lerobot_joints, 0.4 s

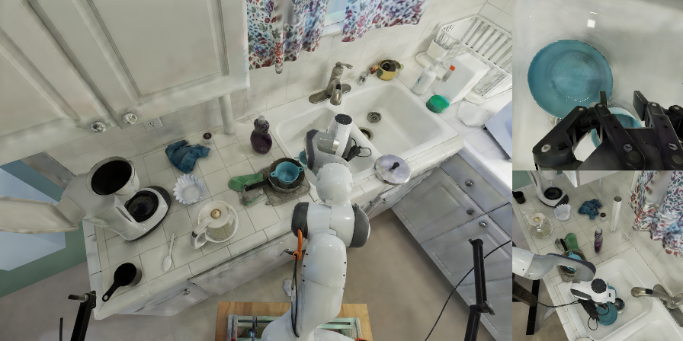R joints -9 60 -8 -61 7 121 -55, 756 -191 104, 1 -2 -100, -63 78 -3, 35. Camera 67 134 1205, 51 2 -86, 2 -100 -1
{"j1.pos": -9.2, "j2.pos": 60.1, "j3.pos": -8.0, "j4.pos": -60.5, "j5.pos": 7.1, "j6.pos": 121.1, "j7.pos": -55.0, "grip.pos": 42}

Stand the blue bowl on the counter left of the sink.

{"j1.pos": -8.7, "j2.pos": 61.0, "j3.pos": -8.6, "j4.pos": -59.6, "j5.pos": 7.1, "j6.pos": 121.2, "j7.pos": -54.5, "grip.pos": 42}
